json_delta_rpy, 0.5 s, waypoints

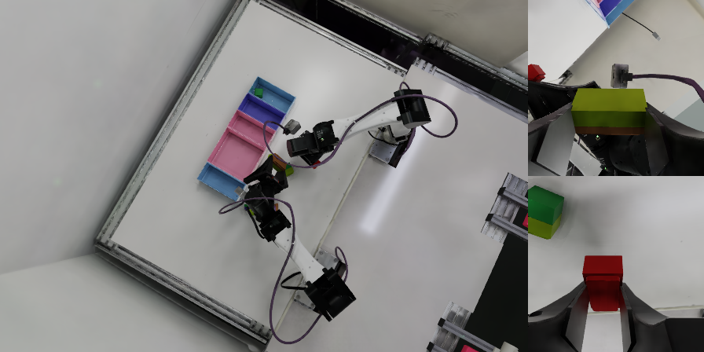R 230 -65 89, 14 5 -99, -25 -97 -8, 31. L 327 33 189, 39 -77 -50, 73 -7 68, 63. Camera 276 203 1336, 6 -10 -99, -88 -48 0

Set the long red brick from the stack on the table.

{"right": {"position": {"x": -19.3, "y": -13.6, "z": -39.3}, "rotation": {"roll": -3.5, "pitch": 9.3, "yaw": -4.7}, "grip": 0.22}, "left": {"position": {"x": -0.2, "y": -0.3, "z": 0.0}, "rotation": {"roll": 0.0, "pitch": 0.1, "yaw": 0.0}, "grip": 0.59}}
